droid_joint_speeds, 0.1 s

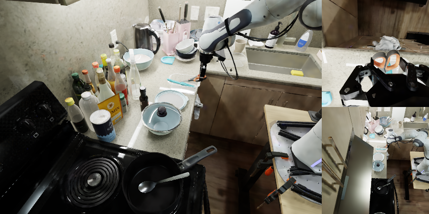R joints -19 29 -16 -107 16 135 -49, 538 -344 79, 3 4 -100, -11 99 3, 70. Camera 511 591 686, 21 -69 -69, -96 -29 0

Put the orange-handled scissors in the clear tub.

[0.00, 0.03, -0.01, 0.05, 0.03, -0.06, 0.00, 0.66]
